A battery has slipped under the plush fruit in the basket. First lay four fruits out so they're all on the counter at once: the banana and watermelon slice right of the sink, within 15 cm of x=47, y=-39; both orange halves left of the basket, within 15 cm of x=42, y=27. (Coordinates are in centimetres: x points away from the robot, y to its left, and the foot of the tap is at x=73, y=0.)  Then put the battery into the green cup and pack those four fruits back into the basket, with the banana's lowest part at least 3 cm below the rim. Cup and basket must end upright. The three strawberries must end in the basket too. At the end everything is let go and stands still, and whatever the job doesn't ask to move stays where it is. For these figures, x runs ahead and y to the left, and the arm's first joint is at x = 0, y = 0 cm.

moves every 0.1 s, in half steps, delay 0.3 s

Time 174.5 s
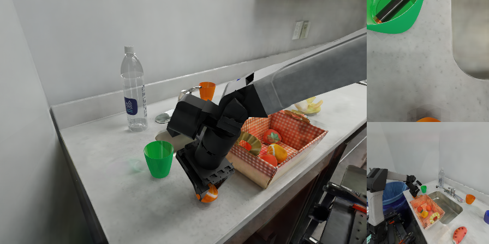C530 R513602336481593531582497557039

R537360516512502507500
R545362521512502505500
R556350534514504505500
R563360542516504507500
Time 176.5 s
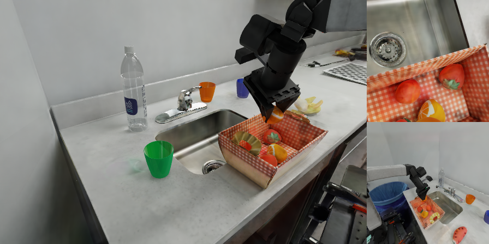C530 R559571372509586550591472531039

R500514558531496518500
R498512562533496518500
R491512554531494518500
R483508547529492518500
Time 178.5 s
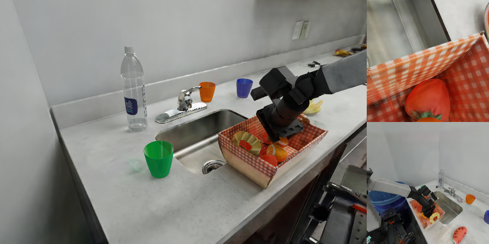C530 R574598386513578561593469521043

R468492498501488510500
R472492498501490508500
R478492499502492506500
R484492499502494504500
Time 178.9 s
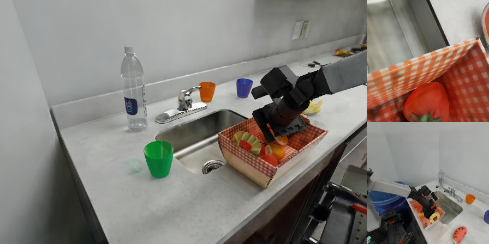C530 R574598387512577562593469520065

R494490502
R498490502
R500490504
R500490504
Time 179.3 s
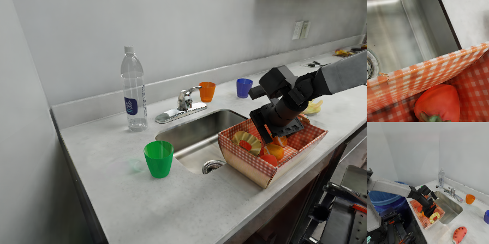C530 R571599386507578562593472525065

R500490504
R500492504
R500492504
R500494502
R500496502
hold
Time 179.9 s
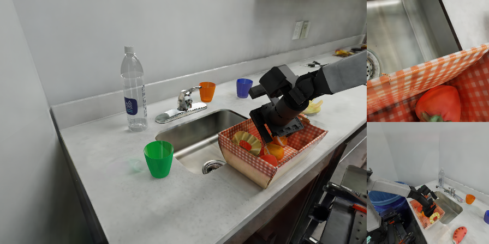C530 R571598386506578562593473525065

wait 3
R494474500
R486450495
R480426495
R478410495
R492404495498500504500
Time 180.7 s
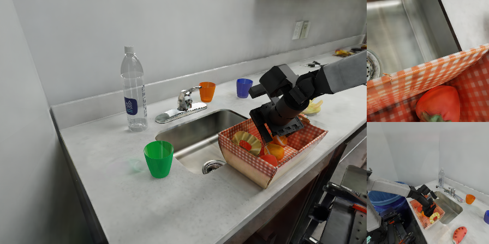C530 R570598386506578562593473525065

R507406490494498502500
R532402494492492505504
R548398499492484507500
R577408511493478510500
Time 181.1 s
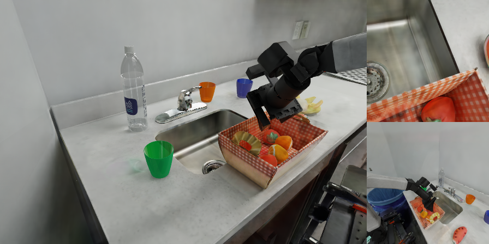C530 R565582387503575566593474526065

R589422518493470512500
R587458520491466511500
R575484519491464509500
R559500518491464509500
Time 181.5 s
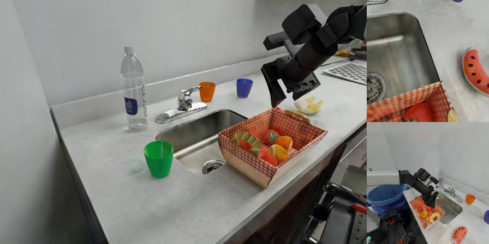C530 R574565390496574567594479528068

R553512519493464512500
R552516525495464512500
R552524531497468512500
R552540535497468514500
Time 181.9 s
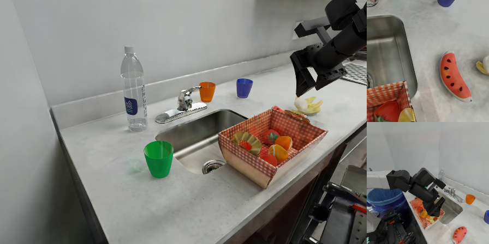C530 R590560395487574566592484537068

R546548535499468514500
R540548537501470514500
R524538530503476512500
R514540525503478510500
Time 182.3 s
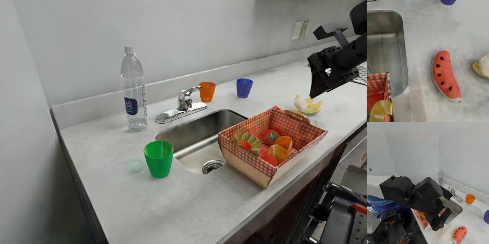C530 R601564398476574562588490546068

R511540521501482510500
R511546519499484508500
R513550515497488508500
R513546511497490508500
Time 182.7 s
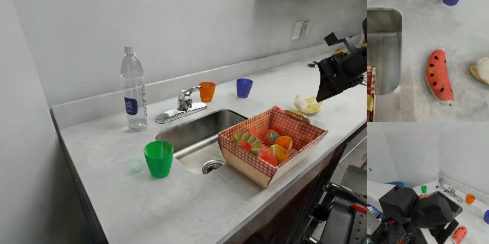C530 R607567401469573561585492553068

R511540509497490508500
R509536511497492508500
R509536511498492506500
R509538509496494506500
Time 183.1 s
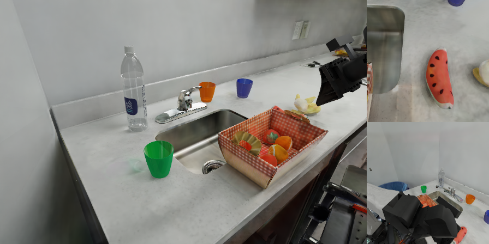C530 R609572403463571560581494558068

R510536507496494506500
R508532505496496506500
R504528504496496506500
R502526502496498506500
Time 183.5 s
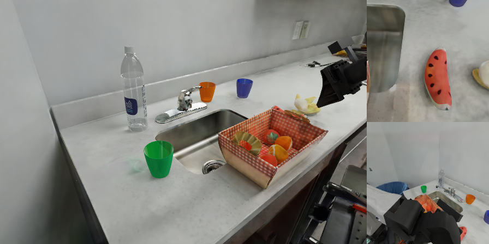C530 R610573404461570560580494560068

R500526502496498506500
R502526502496498506500
R502526502494498506500
R502522500494500506500
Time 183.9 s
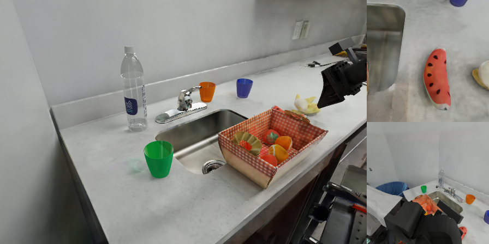C530 R611574405460570559579494561068

R500514500
R498504498
hold
hold
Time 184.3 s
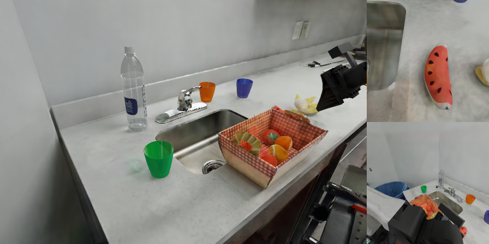C530 R611577405458570558579497561068

hold
hold
R488504527
R477512553
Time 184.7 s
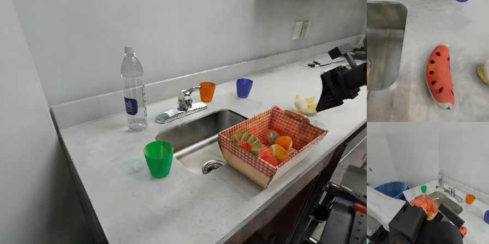C530 R611577405457570557579498561068

R471516572500500500500
R464510588
R466500594504500498500
R472494592506502496500
R474510587504504496500
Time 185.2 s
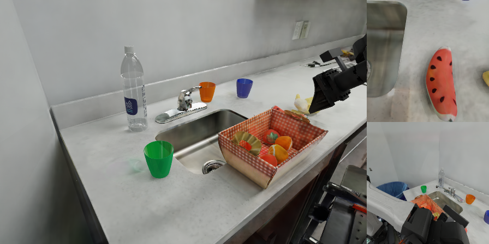C530 R608581409456571555578501562068

R475530577
R480536561
R487544543
R494540532
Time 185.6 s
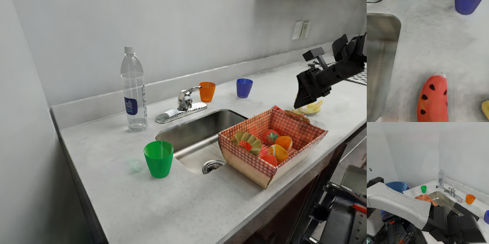C530 R602584423454570555577500564068

R496534528506504498500
R497538522
R495536514
R493534510
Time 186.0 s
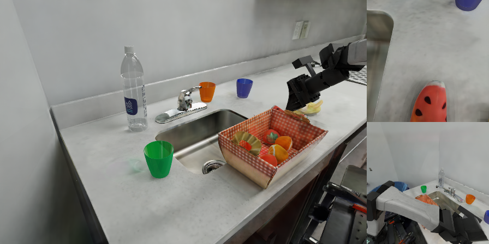C530 R599592428455571554577501563068

R493528508
R493526508
R493528508
R494530506
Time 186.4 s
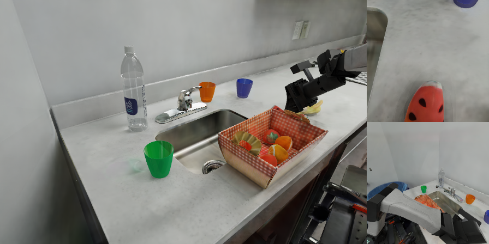C530 R599596430455570555578500563068

R492530505
R492526503
R494520504498502498495
R496514504498502498495
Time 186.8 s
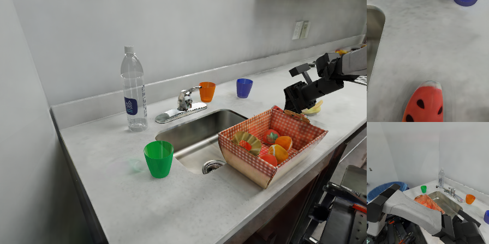C530 R599599431455570556578500563068

R496512502498502498490
R496512502498502498490
R496512502498502498495
R498512502498502498490
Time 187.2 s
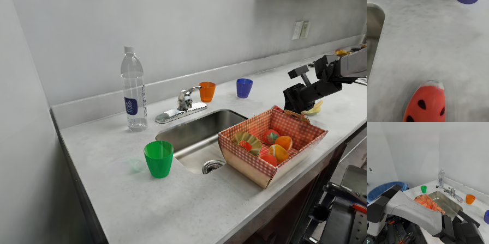C530 R599601431455569556578500563060

R500510500496502498490
R500504498498502498490
R502502498498500498490
R500500498498500500495
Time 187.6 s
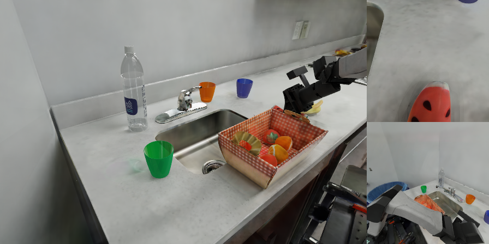C530 R598602431455570556578499563044

R502500498498500500490
R502500498498500500495
R502500498498500500495
R502500498500500500495
